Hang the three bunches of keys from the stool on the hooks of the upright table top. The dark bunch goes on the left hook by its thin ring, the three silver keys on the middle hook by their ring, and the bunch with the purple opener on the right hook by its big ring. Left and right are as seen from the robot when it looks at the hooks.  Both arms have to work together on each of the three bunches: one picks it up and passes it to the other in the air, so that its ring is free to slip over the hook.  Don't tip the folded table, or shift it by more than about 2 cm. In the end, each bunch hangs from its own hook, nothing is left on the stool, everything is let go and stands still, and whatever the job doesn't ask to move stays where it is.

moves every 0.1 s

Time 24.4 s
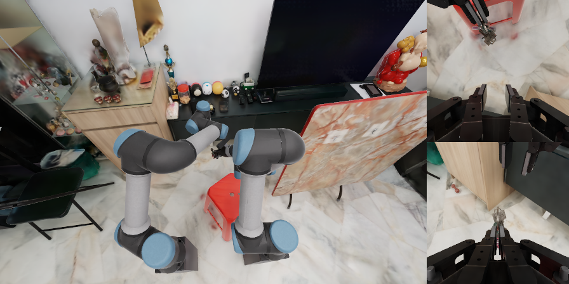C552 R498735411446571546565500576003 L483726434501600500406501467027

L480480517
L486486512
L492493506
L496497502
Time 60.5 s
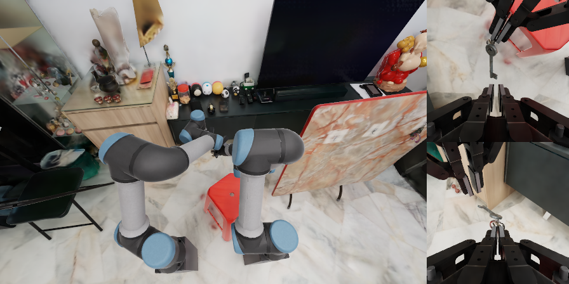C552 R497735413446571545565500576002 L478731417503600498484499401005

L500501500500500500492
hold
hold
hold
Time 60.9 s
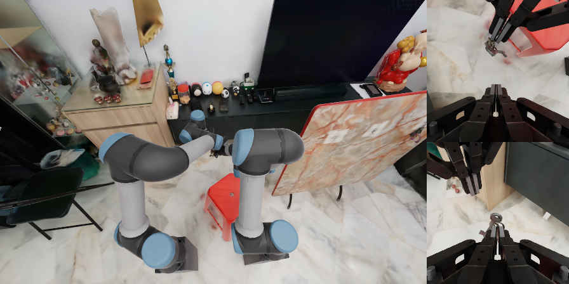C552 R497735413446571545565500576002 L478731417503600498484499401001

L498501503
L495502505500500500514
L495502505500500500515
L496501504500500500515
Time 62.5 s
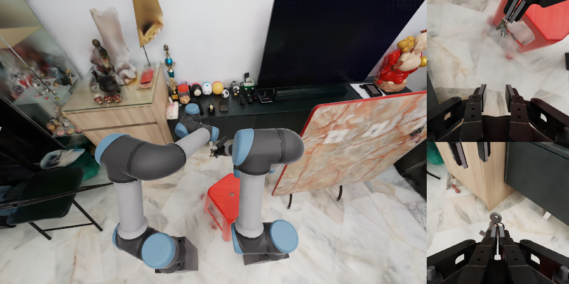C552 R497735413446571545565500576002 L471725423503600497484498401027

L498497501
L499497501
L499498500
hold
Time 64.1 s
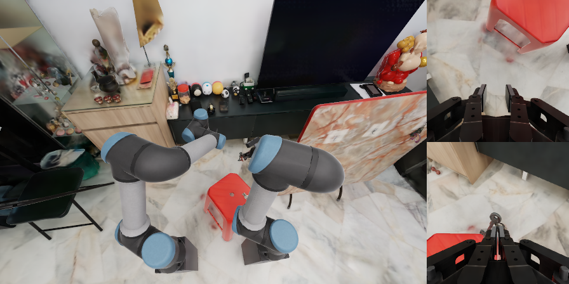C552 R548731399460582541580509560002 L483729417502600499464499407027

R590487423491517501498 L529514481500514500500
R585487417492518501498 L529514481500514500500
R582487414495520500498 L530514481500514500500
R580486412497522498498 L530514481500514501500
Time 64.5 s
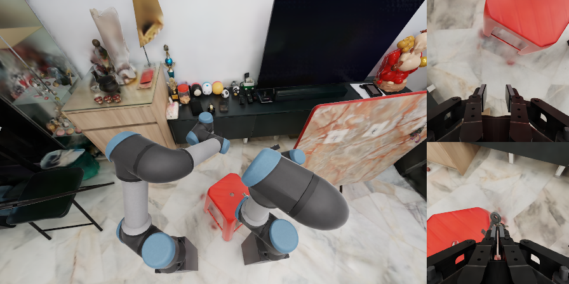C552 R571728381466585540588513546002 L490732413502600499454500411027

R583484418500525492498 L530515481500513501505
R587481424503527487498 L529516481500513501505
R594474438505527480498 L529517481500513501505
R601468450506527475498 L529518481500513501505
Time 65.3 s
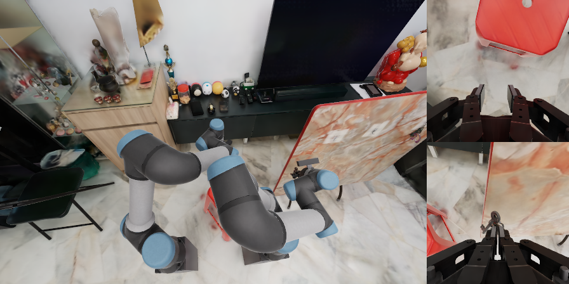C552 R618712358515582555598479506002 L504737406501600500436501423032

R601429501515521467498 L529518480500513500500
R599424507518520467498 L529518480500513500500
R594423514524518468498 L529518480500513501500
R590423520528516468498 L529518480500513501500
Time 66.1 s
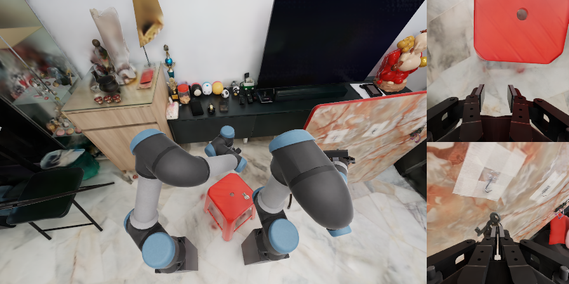C552 R659682367562537569574445463002 L517743398501600500421501439032

R516486511515502491498 L508509493499504501500
R507492507508500495498 L505507495
R503496504504500497498 L503505497
R501497503 L502505497
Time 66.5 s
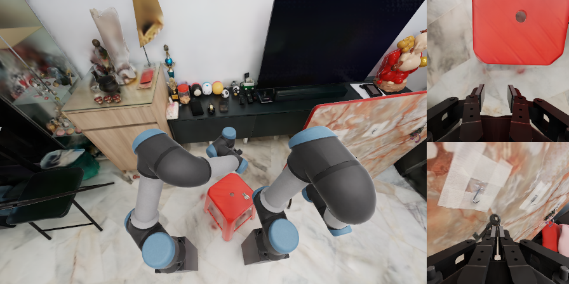C552 R662679369565527571571445456002 L519744397500600500420500441032

R500498502 L502504498
R500498501 L501503499
L500502499
hold
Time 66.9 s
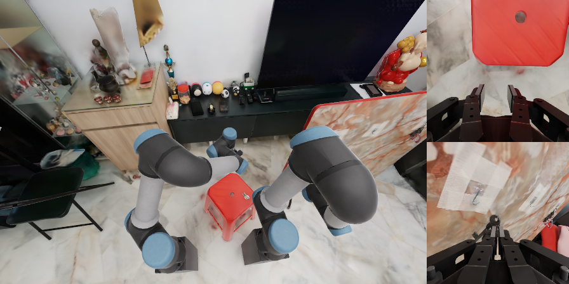C552 R662679369565526572571444456002 L519745396500600500419500441032

hold
hold
hold
hold
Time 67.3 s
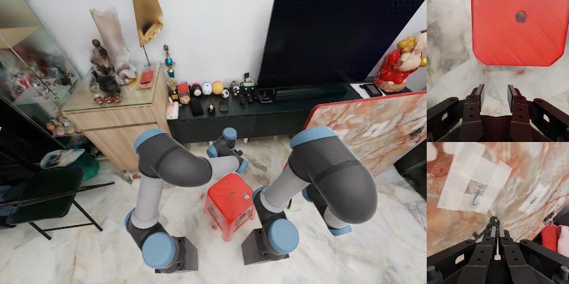C552 R662679369565526572571444456002 L519745396500600500419500441032

hold
hold
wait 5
R501501504
R502501507
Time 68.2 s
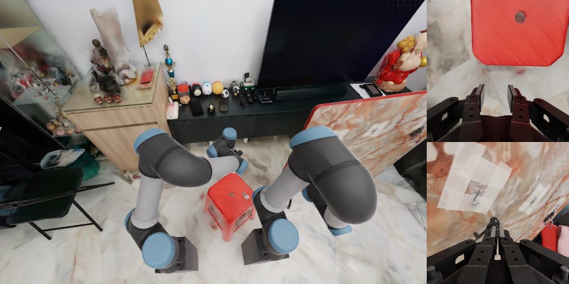C552 R662679369565526572571444456002 L519745396500600500419500441032

R502501510
R503501512
R503501512
R503501512
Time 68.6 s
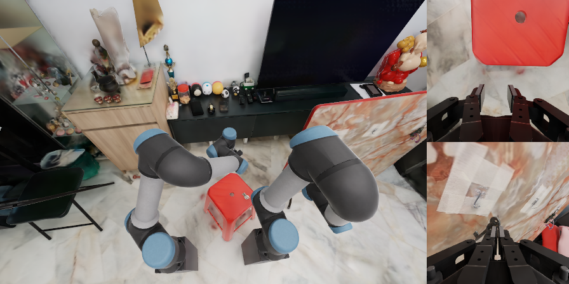C552 R662679372565526572571444456002 L519745396500600500419500441032

R502501511
R502501511
R502501510
R502501509
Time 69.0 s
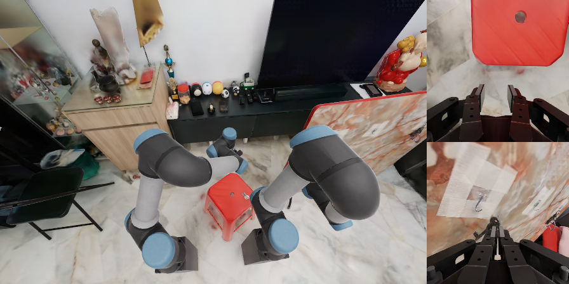C552 R663679374565526572571444456002 L519745396500600500419500441032

R502501508
R501501507
R501501506
R501500506
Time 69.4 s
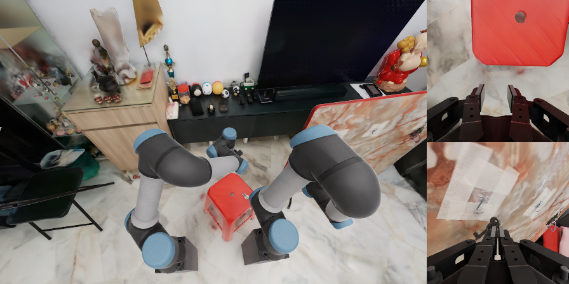C552 R663680375565526572571444456002 L519745396500600500419500441032

R501500506
R501500506
R501501505
R501501505
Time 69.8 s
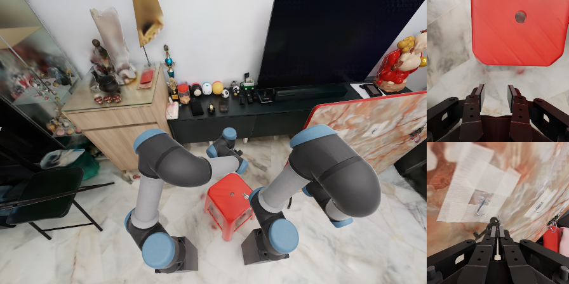C552 R663679376565526572571444456002 L519745396500600500419500441032

R502501505
R502501505
R502500505
R501500505
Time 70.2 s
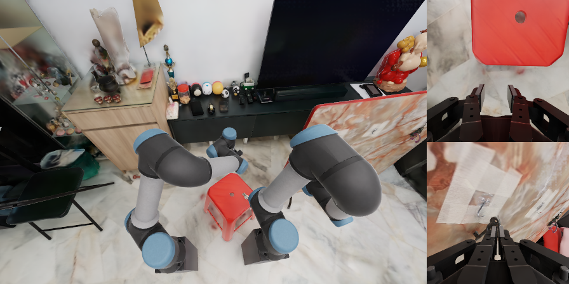C552 R663680377565526572571444456002 L519745396500600500419500441032

R501500505
R501501505
R501501504
R501501503
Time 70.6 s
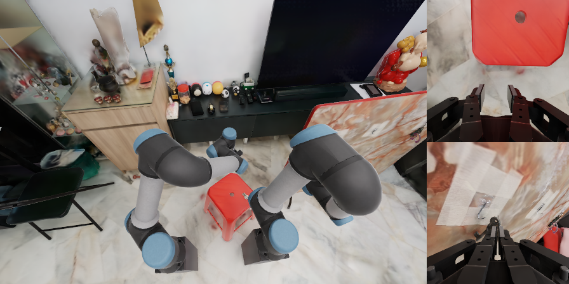C552 R663680378565526572571444456002 L519745396500600500419500441032

R500501503
R500500502
hold
hold
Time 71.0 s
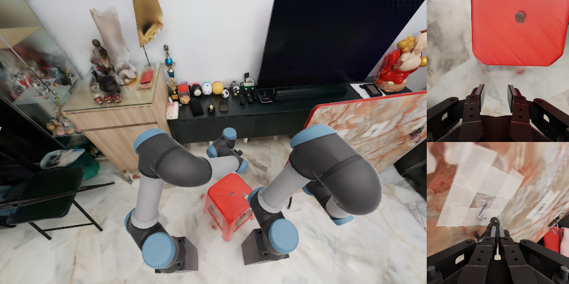C552 R663680379565526572571444456002 L519745396500600500419500441032

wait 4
R499501500
R499501500
R498502501
R497502501
R496502501
R496502501
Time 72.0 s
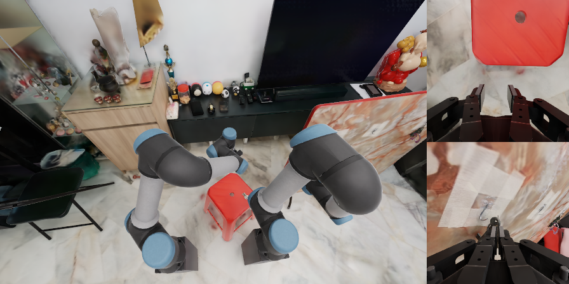C552 R663680379565526572571444456002 L519745396500600500419500441032

R496502501
R496503502
R496503502
R496503502
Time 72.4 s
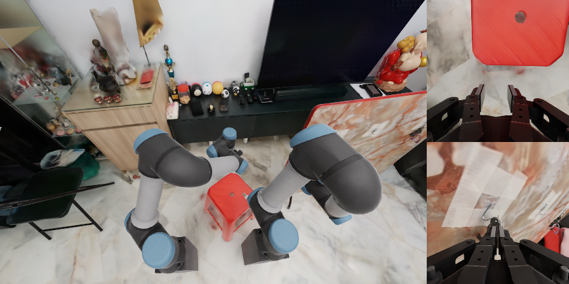C552 R662680379565526572571444456002 L519745396500600500419500441032

R496503502
R496503502
R496503502
R496503501
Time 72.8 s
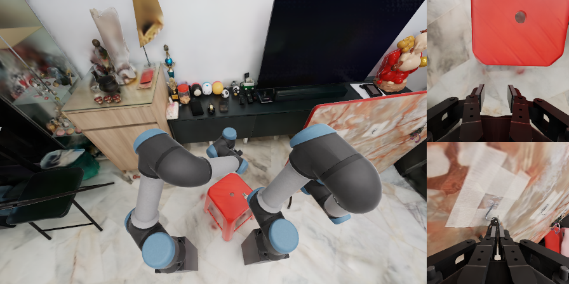C552 R661681380565526572571444456002 L519745396500600500419500441032

R497503501
R497503502
R498503502
R498503502
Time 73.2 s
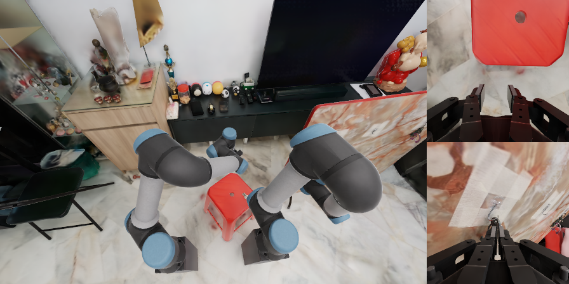C552 R661682380565526572571444456002 L519745396500600500419500441032

R498503502
R498503502
R499503502
R499503502
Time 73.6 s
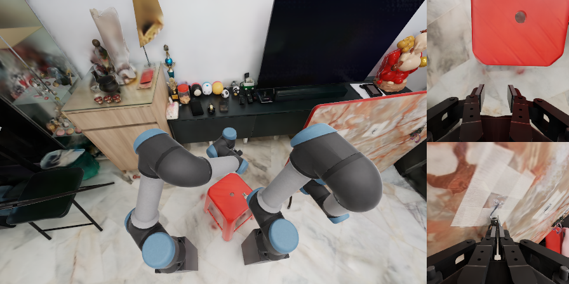C552 R660682381565526572571444456002 L519745396500600500419500441032

R499503502
R499503502
R500503502
R500503502
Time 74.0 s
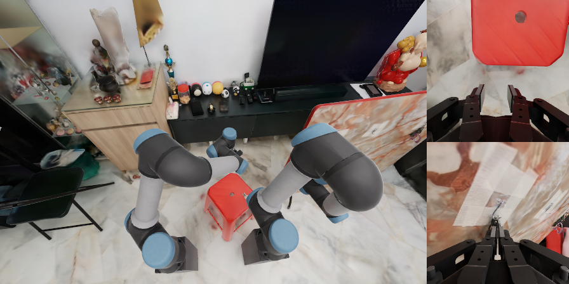C552 R660683381565526572571444456002 L519745396500600500419500441032

R500503503
R500503503
R500503503
R500502502
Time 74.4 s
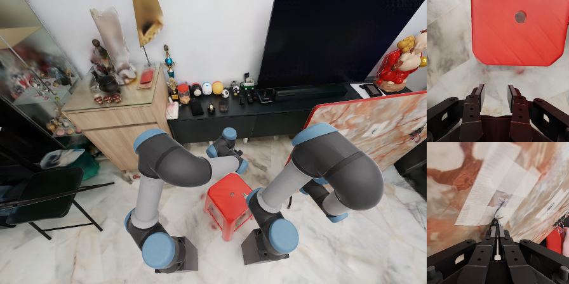C552 R660684382565526572571444456002 L519745396500600500419500441032

R500503502
R500503501
R500503501
R500503500
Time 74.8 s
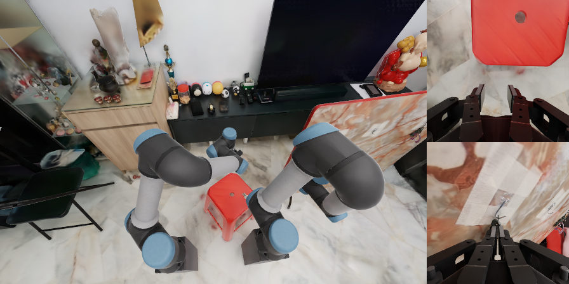C552 R660684382565526572570444456002 L519745396500600500419500441032

R500500500
hold
hold
hold
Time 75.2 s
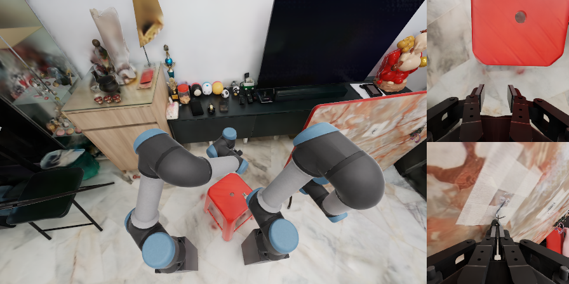C552 R660684382565526572570444456002 L519745396500600500419500441032

R500500500500500500514
R501500500
R501499499500500500509
R501499499500500500509
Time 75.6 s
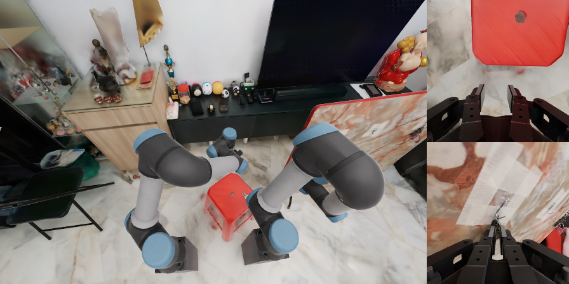C552 R660685382565526572571444456012 L519745396500600500419500441032

R498497495500500500505
R495495490
R492492479503501502500 L509511487
R489490470506501505500 L518522474
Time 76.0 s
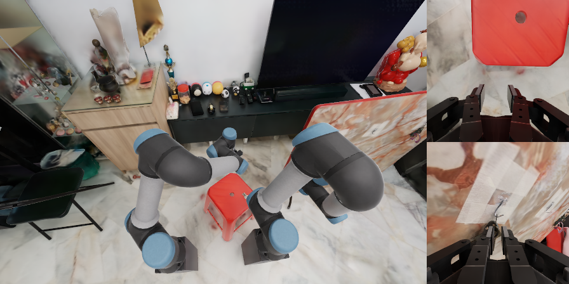C552 R659684380565526572571445456012 L519746396500600500419500441032

R489488446516504514505 L530537456
R490487426526506523500 L539548442
R491487409534508530508 L545556432
R492486399540510535508 L548561426
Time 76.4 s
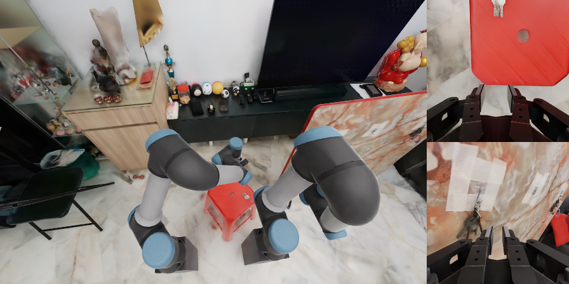C552 R658681364563525573577467445015 L529756384500600500419500441032

R493489418533508529506 L547562426
R494491439525506521500 L546561428
R495493464516504513500 L542561433
R497496480509503507500 L538561438
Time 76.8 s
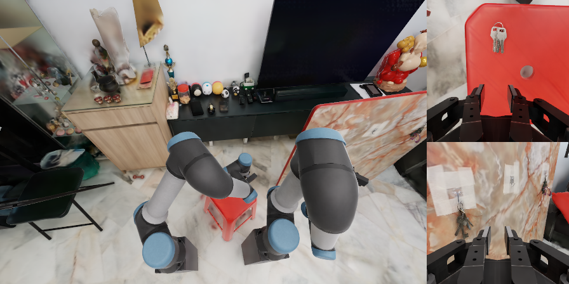C552 R658679347562522575577496437020 L541770368500600500419500441032

R499498490505502503500 L527546454
R499499495 L517532469
R500500498 L509519482
L504510491
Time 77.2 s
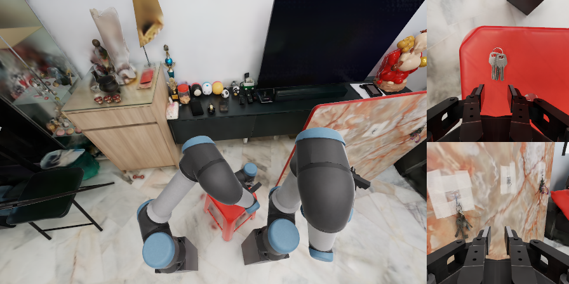C552 R657678345563521575577500436020 L547779360500600500419500441032

L501505495
L500503497
hold
hold
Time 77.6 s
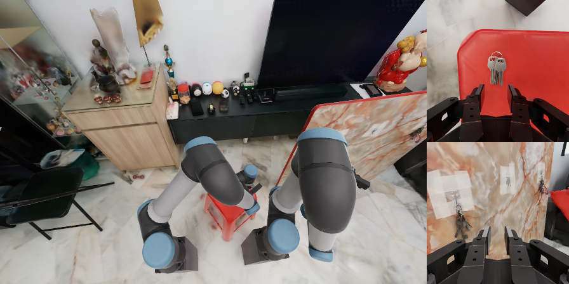C552 R657678345563520575576500435020 L547780358500600500419500441032

L499499501
L499498502
L499498502
L499498502
L500498502
L500498501
L501498501
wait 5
L501504499
L501508499
L501511498
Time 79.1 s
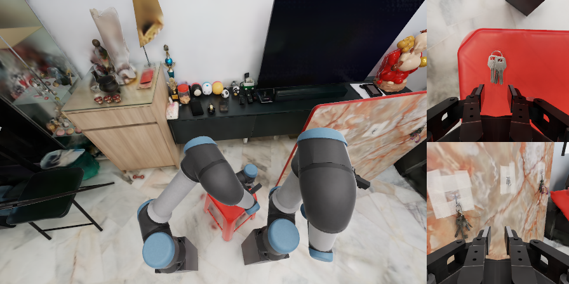C552 R657678345563520575576500435020 L547780359500600500419500441032

L501514497
L500515497
L500515497
L500514497
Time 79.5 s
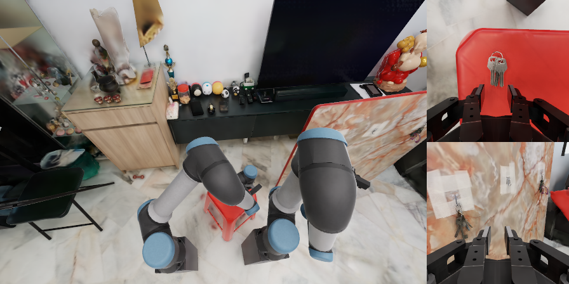C552 R657678345563520575576500435020 L547783359500600500419500441032

L500512497
L500511497
L500511497
L500511497
